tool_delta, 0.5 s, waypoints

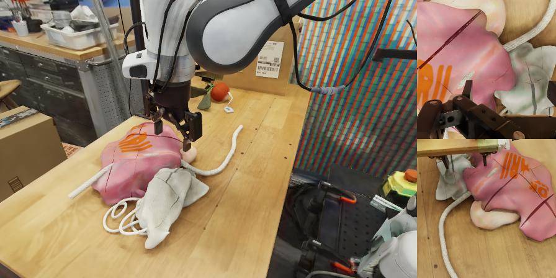R -74 326 453, -5 100 6, 80 7 -59, 84. Camera 447, 2 57 82, 100 -4 0

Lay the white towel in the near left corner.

R418557489491498480501
